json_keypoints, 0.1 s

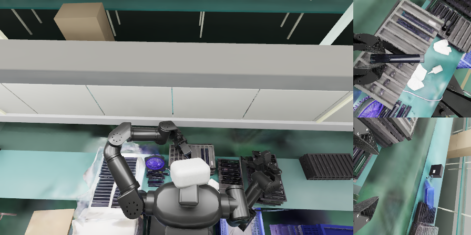R 374 -439 240, 74 33 -59, 41 -91 1, 92. L 364 5 268, -9 -24 -97, -53 84 -16, 21. Camera -89 41 1417, 54 2 -84, 3 -100 0
{"right": {"points": [285.7, -478.6, 311.1, 350.8, -388.1, 239.5, 397.3, -490.4, 240.8]}, "left": {"points": [374.3, 33.5, 383.7, 353.1, 21.8, 264.4, 374.4, -12.0, 270.9]}}

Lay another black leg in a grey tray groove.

{"left": {"points": [391.5, -21.7, 376.2, 377.2, -31.3, 256.5, 386.3, -58.3, 261.1]}}
